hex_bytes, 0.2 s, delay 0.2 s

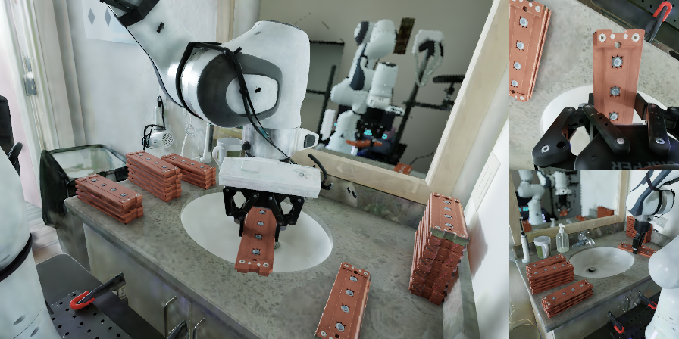R 41 301 419, 3 100 5, -99 2 12, 61. Camera 401, 4 38 92, 99 -11 0

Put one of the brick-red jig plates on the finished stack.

8095B58888058088E0C38
